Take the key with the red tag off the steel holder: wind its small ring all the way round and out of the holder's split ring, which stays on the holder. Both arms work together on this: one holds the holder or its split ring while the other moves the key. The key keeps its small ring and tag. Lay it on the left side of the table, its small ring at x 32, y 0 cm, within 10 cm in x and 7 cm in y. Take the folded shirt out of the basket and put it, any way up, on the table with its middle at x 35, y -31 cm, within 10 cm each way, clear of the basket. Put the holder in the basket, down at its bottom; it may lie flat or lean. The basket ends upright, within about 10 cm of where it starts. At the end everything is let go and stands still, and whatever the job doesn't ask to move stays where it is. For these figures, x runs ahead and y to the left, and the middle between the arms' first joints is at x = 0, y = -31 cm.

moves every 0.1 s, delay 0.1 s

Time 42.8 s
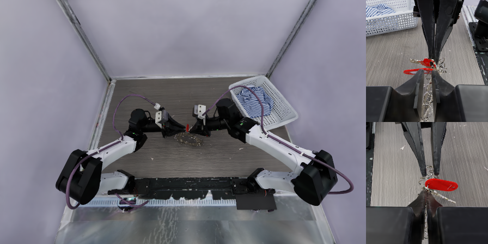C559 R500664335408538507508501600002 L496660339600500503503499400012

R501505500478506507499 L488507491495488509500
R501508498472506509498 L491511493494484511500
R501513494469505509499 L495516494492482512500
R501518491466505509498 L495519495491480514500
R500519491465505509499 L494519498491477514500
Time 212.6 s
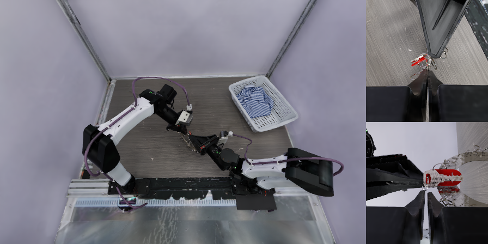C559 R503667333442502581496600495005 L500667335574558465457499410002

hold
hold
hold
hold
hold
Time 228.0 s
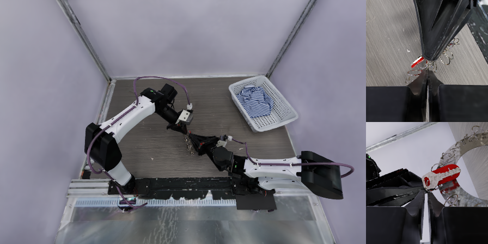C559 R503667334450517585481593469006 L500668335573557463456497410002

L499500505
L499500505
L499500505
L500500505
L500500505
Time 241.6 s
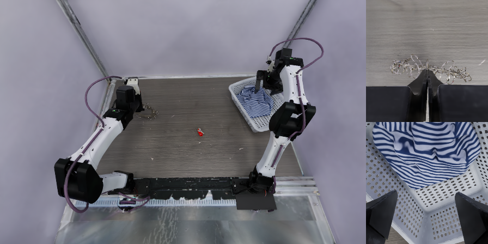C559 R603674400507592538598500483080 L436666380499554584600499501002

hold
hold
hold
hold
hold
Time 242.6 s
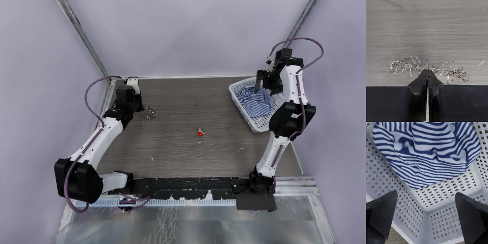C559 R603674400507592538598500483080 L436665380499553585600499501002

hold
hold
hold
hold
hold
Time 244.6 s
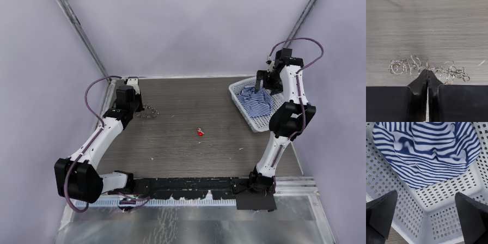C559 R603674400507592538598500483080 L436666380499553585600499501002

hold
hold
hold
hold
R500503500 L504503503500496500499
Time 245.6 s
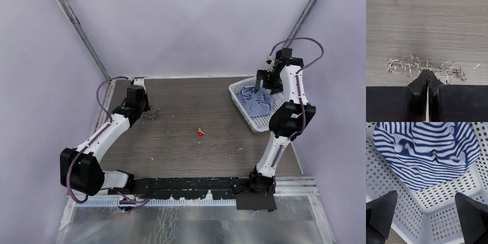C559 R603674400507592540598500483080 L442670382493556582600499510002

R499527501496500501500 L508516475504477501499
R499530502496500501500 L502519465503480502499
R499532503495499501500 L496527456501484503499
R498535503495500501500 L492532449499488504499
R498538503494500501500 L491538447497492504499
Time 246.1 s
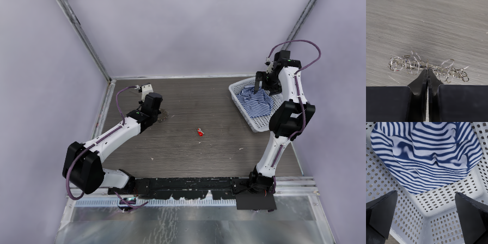C559 R603677402507592539598500483080 L450673375478551583596495528002

R498539502494500501500 L493548446494496504499
R499538502494500501500 L494558449492498505499
R499538502495500501500 L495567450489499506499
R498536501495500501500 L497576453485501507499
R498536501495500501500 L495576457484502507499
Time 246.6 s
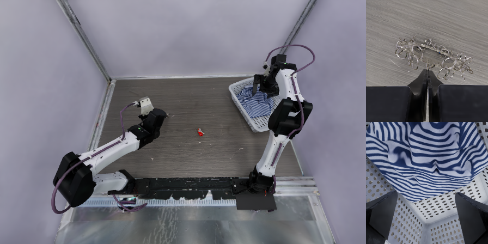C559 R604685403506593537598500483080 L451681362475547585594491533002

R498534501495500501500 L493556469490500505499
R498533500495500501500 L494544476494499502499
R498531499494500501500 L496536481496499502499
R497529498494500501500 L496533483497499502499
R497526497495500501500 L495524486498500502499
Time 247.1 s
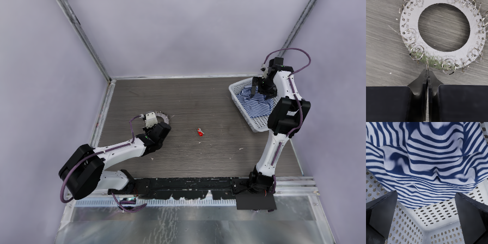C559 R604690404506593536598500483080 L451699354474555579594497533002

R497521497496500501500 L494517488498500503499
R497517497497500501500 L493512489498500503499
R497517496496500501500 L492511489498500504499
R497517495496500501500 L492512488497500505499
R497517495496500501500 L491512488497500505499
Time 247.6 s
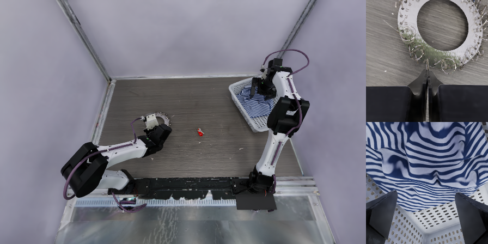C559 R604692405506593535598500483080 L452701354475555580594494533002

R497516495496500501500 L491511488497500505499
R497512497497500501500 L491508491498499504499
R498507499 L493504495499499504499
R498502500 L494501497499499503499
L495500498
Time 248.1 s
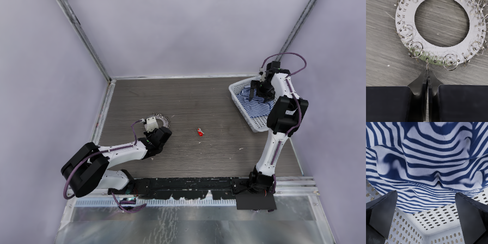C559 R604696403505595532598500483080 L451704351475556579594497533002

L496501499
L497500499
hold
hold
hold
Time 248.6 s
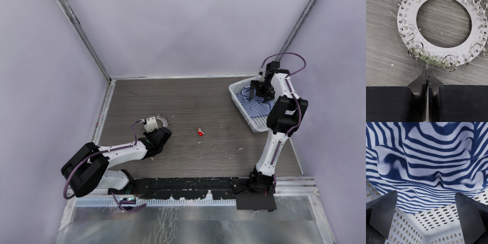C559 R603696403505595532598500483080 L450704350473556578594499533002

hold
hold
hold
hold
hold
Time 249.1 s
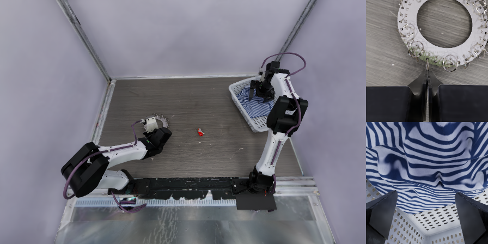C559 R603696403505595532598501482080 L450704350473556578594500533002

hold
hold
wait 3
L501499501500500500514
L501500501500500500513
L501499501500500500511
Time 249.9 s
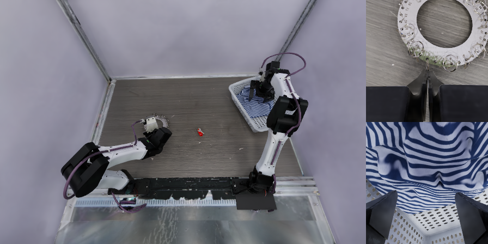C559 R603696403505595532598501482080 L450704350473556578594500533008

hold
hold
L501499502
L501499502
L501499502
L501499502
L502499501
L502499501
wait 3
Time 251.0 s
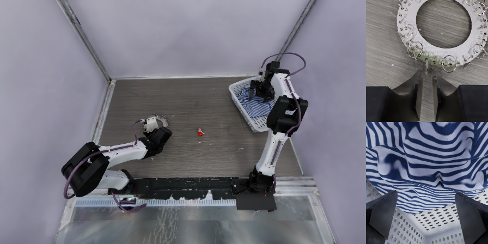C559 R603696403505595532598501482080 L450704350473556578594500533014

L503488495
L506476490499500499500
L524466490491497496532
L540461491484494492532
L558472495474490489523
L566493490465489489500
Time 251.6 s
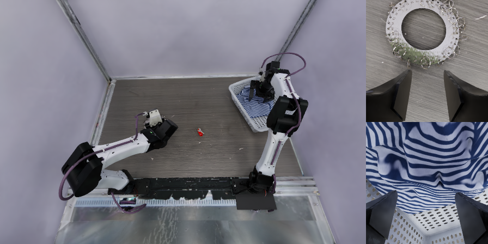C559 R603696403505595532598501482080 L461690353475561576593494536045

L570514486459489489500
L573522483458489487500
L575521483459489485500
L576518484460489484500
L570520484465490487500
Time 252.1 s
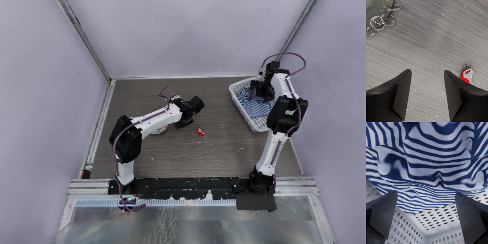C559 R603696403505595532598501482080 L493692361482587545587493549046

L561525483469491490500
L541531479475494495500
L529534478481496499500
L513523476487498501500
L507510478491499501500
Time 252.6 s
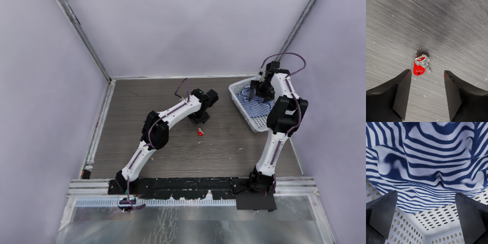C559 R603696403505595532598501482080 L515703364491597521582495557046

L503500480493500500500
L502497483494500500500
L502497485495500500500
L502497485495500500500
L502499487496500500500
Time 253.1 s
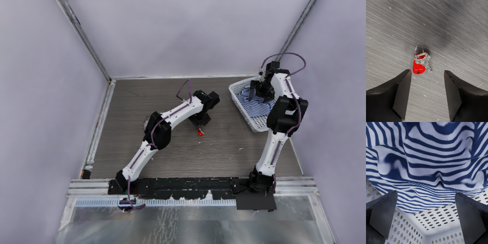C559 R603696403505595532598501482080 L516704361490598518582498558046

L501499490497500500500
L500499494
L499499498
L498499500
L498499501
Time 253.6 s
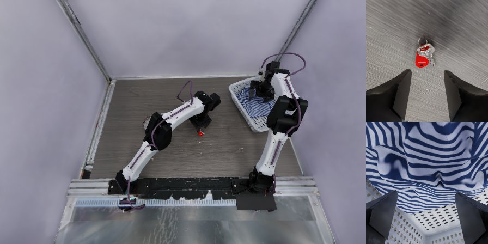C559 R603696403505595532598501482080 L517704358491599514582499558046

L498499501
L498499501
L498499501
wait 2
L499499501
L499498501
L500497502
L501496503
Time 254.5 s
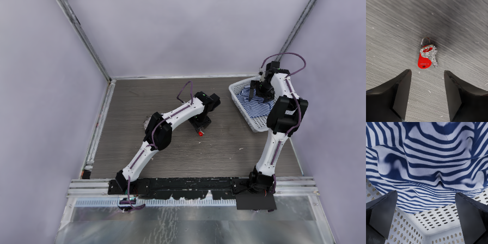C559 R603696403505595532598501482080 L516705358489599513582501558046

L501496503
L501496503
L501496503
L501496503
L501498503
L501499502
L501500502
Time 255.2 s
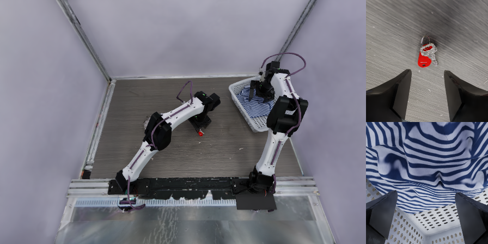C559 R603696403505595532598501482080 L516704358490599514582500558046

L501500502
L499508504501500500494
L498515505501500500494
L496523505500500500495
L494528504
L495521505
L497513505
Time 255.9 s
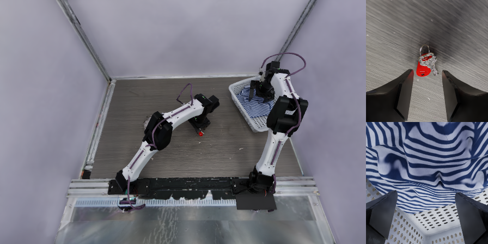C559 R603696403505595532598501482080 L516710358490599514581500558040

L499506503
L499505500
L497505498
L497505498
L497504498
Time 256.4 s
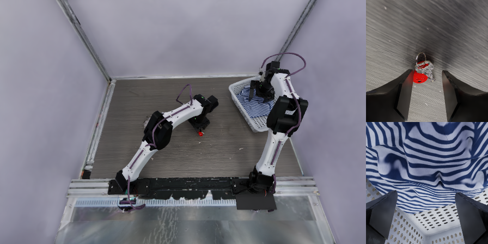C559 R603696403505595532598501482080 L516711360491598515581498558040

L498503498
L498502499
L498502499
hold
L500503500
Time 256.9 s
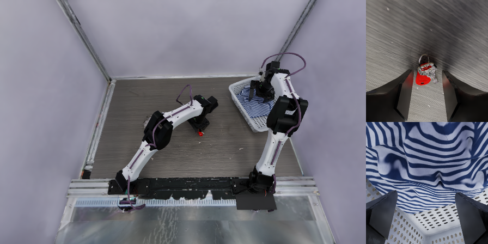C559 R603696403505595532598501482080 L515712359491599514582500557040

L500506500
L500508500
L500509501
L500508501
L500508500
L500500500
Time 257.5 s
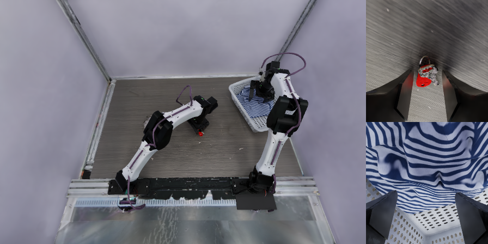C559 R603696403505595532598501482080 L515713359491599514582499557040

L500500500500500500500
hold
hold
L501500501500500500460
L501500501500500500460
L501500501500500500474
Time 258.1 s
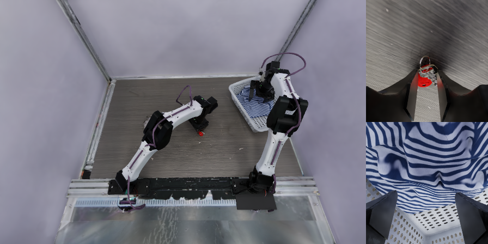C559 R603696403505595532598501482080 L515713359491599515582499557024

L501500501500500500479
L501500501500500500479
L501499501500500500479
R500503500
R500506500
R500509500
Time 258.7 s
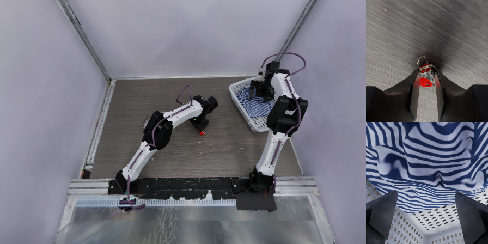C559 R603696403505595532598501482080 L516712360492598515582498557022

R500512500 L498503498
R500515500 L498503498
R500517498 L498503498
R500518498 L498503498
R500518498 L499503499
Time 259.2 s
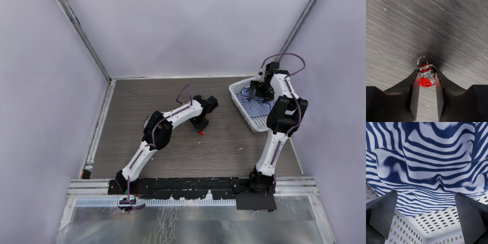C559 R603698404505594533598501482080 L516712360492598515582498557022

R500519498 L499503499
R500520498 L499503499
R500521498 L499503499
R500520497 L499503499
R500521497 L499503499
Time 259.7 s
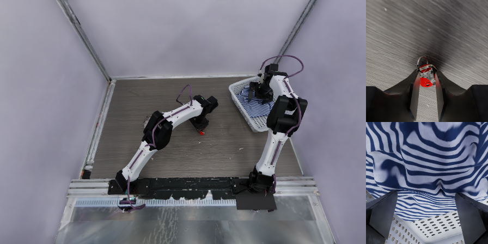C559 R603700404505594533598501482080 L516712360492598515582498557022

R500522497 L499503499
R500523496 L499503499
R500525496 L499503499
R500528496 L499503499
R500530496497500500500 L499503499
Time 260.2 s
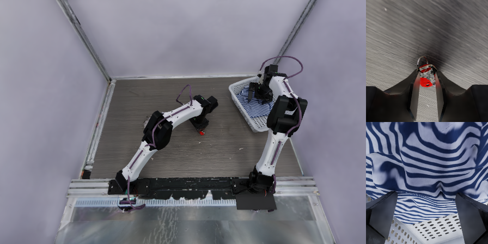C559 R603701404506594534598500482080 L516712360492598515582498557022

R500500500500500500500 L499503499
L499503499
L499502499
R500502500
R500503499
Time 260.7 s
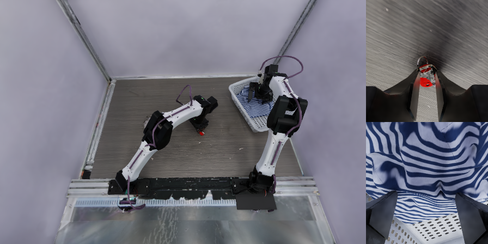C559 R604701405506593535598500482080 L515712359491599515582499557022

R500503500500500500460
R500503499500500500460
R500503499500500500460
R500508498498500500460
R500509498498500500462
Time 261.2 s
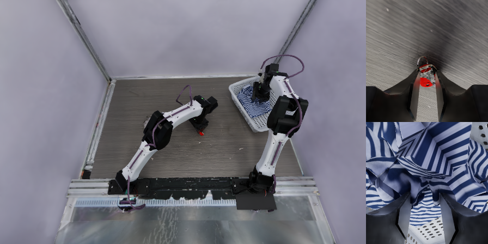C559 R604699405506593536598501482031 L515712359491599515582499557022

R500508498498500500476
R499508498498500501481
R499508498498500501481
R499508498498500501482
R499508498
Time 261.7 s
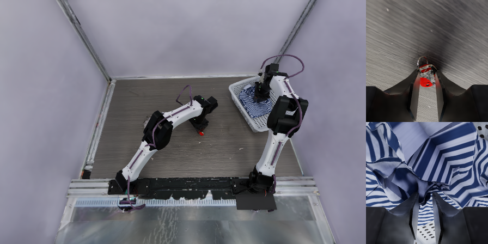C559 R604699405507593536598500482019 L515712359491599515582499557022

R499508498
R499508498
R499507498
R499506498
R499506497
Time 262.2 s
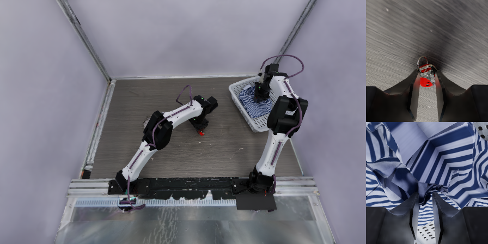C559 R604700405506593536598500482018 L515712359491599515582499557022

R499506497
R500505497
R500505497
R500505497
R499505498
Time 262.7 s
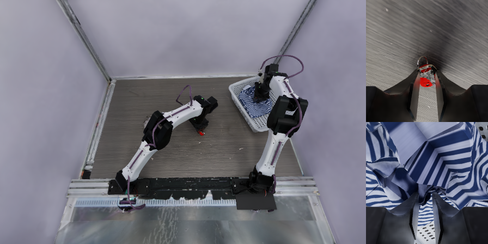C559 R604700405506593536598500482018 L515712359491599515582499557022

R499505497
R499504497
R500504497
R500504497
R500504497
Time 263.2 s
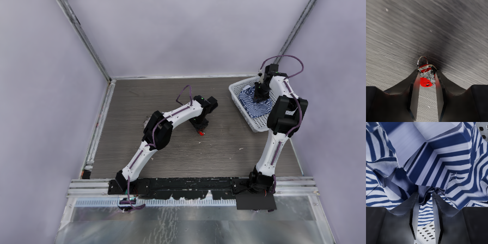C559 R604700405506593536598500482018 L515712359491599515582499557022

R500504497
R499504497
R499504497
R499504497
R500504497
R500504497
R500504497
R499504497
R499504497
R500504497
R500495497500500500490 L500493500
R500485497 L499486500
R499472498502500499490 L496476500
R500459498504500499490 L494466501
R500442498506500499490 L485460501503500500490
R500426500509500498490 L475456501504500500490
R498410501514498498490 L462455499506500501490
R495399499517497497485 L456452500507500501490
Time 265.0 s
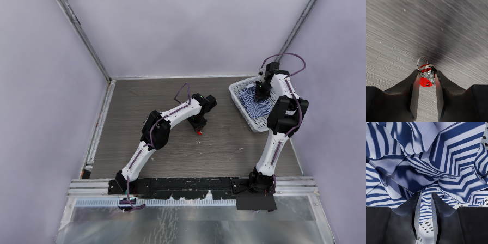C559 R603696404506594534598500483014 L510708358488598513582502557022

R488388494522494497487 L452454502509500500490
R482380491525491497487 L452458505510501500490
R475376488528487497488 L448466505510502500490
R470378486528485497490 L447471506509502500490
R456398482525483497490 L444477506508502500490
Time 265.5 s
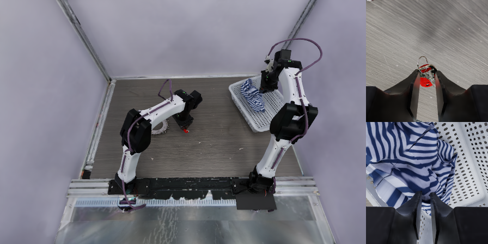C559 R599670401504588548599502488013 L490696356484597517581503559022

R443415478522483498490 L443482507508502499490
R427437474517482499490 L442485507507503499490
R418453472514482500490 L441487508507503498490
R418463474513484500490 L443487509507504498490
R421467476513487501490 L443488509507504498490
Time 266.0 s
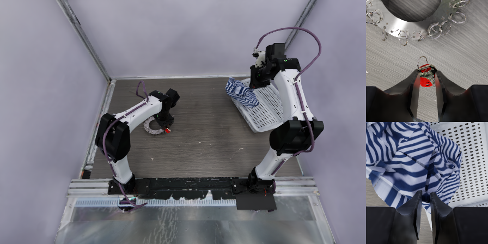C559 R575654392492582557599502511013 L465694355482597519580503560022

R425466478514489501490 L445489507507504499490
R429464479515491502490 L446490507507505499490
R431464480516492503490 L449495506505505498490
R432465480515493504490 L451499507504505497490
R436472482514493504490 L457507507502506495490
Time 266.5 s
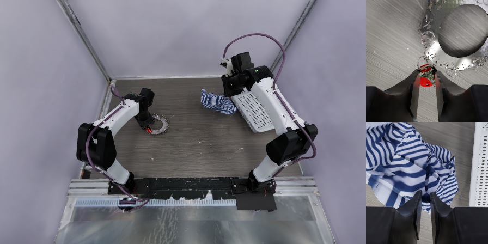C559 R542656381480582554594501533013 L440694356481596521579503561022

R439477485513493505490 L462513506500506494490
R444484489512494505490 L468515506500507493490
R447488492511494505490 L471516508501506493490
R449490495511494505490 L477520508501506494490
R450494497509494505490 L482524507500506494490
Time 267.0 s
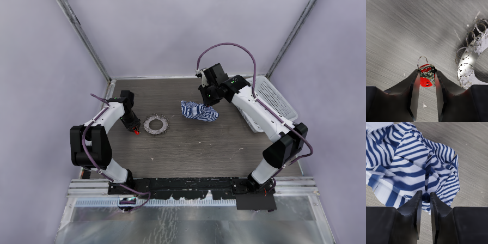C559 R518659371471581552588500548012 L422700355484597517579502561022

R454495498508495505490 L490524507501505495490
R457492499508496505490 L496522509502505496490
R463487501509497506490 L501514510504504497490
R467483503509498507490 L503506511504503497490
R477476507510500507490 L503501510504502497490
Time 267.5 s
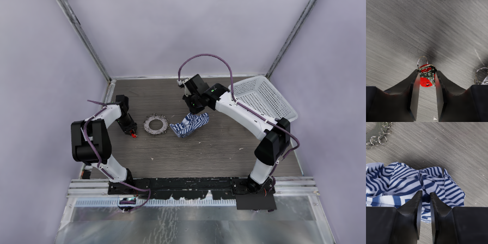C559 R502668366467582546582500558012 L417708355487598515581502559022

R486472510510501507490 L504499509504501497490
R492469511510502507490 L504499508503501498490
R494466511510503508490 L504499507503501498490
R494467511510503508490 L503499506502501498490
R494467510510503508490 L502499504
